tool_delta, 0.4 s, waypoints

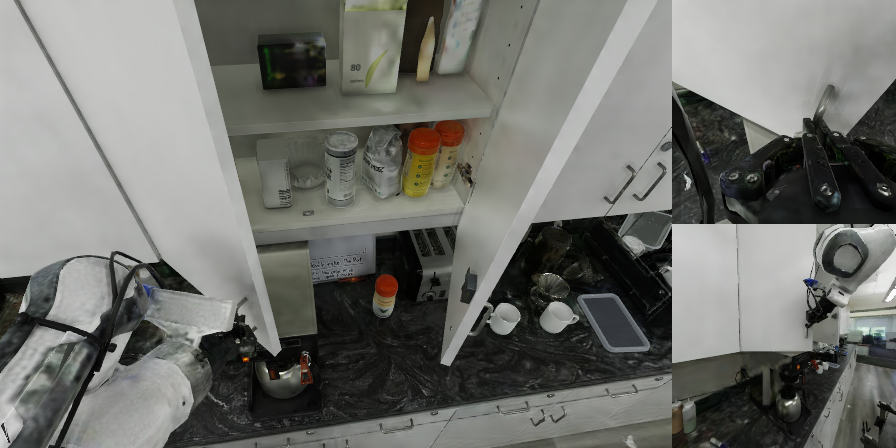R -170 568 317, 15 63 76, 98 0 -19, 8. Camera 1166, 0 72 70, 100 0 0

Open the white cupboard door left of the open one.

R497495499501502499492
